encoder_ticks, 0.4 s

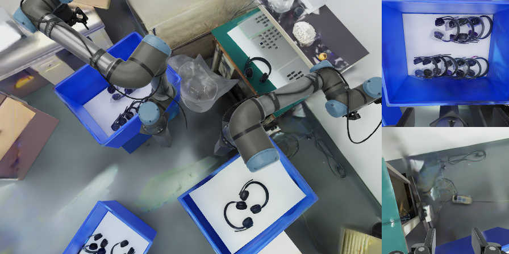R joints -144 -76 -105 -75 85 7, 135 -708 342, 6 -27 -96, -88 -47 7, 45. L joints -22 -90 -72 -118 94 16, 268 602 446, -10 -12 -99, 78 -62 0, 87. Camera -316 -36 1375, 23 4 -97, 17 -99 0
411,1179,848,1194,3014,2122,45,1799,1023,1234,704,3114,2233,87

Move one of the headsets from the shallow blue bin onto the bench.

217,1157,836,1184,3004,2126,45,1799,1023,1235,703,3114,2233,87
